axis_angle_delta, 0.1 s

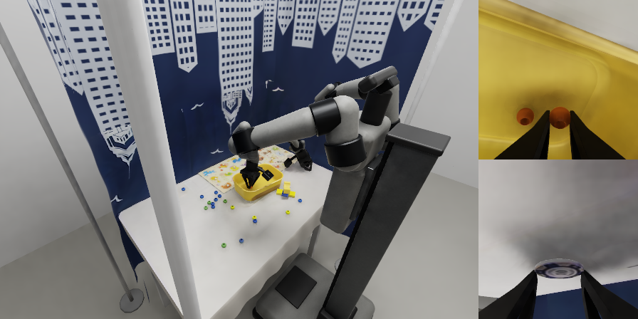R 289 -312 14, -35 -37 -86, 72 -69 0, 39. L 392 68 44, -5 15 -99, -14 98 16, 17. Camera -187 735 772, 59 -60 -55, -72 -70 0

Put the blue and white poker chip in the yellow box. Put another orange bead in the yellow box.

right position: 0.0 0.0 0.0; rotation: -0.81 0.47 0.36 0.1; gripper: 3.0
left position: -0.2 0.0 -0.5; rotation: 0.23 0.69 -0.69 0.7; gripper: 3.4
